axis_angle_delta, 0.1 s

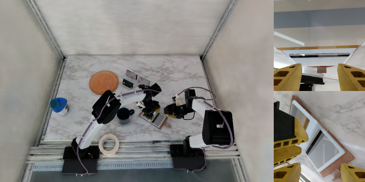R 217 -204 55, 8 66 -75, -3 -75 -66, 48. L 218 -131 31, -30 -40 -87, 78 -62 2, 43. Camera -160 16 970, 51 -3 -86, -2 -100 2

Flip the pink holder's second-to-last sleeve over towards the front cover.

right position: -1.3 -0.2 -0.5; rotation: 0.01 0.64 -0.77 3.3; gripper: 5.0
left gripper: 4.2
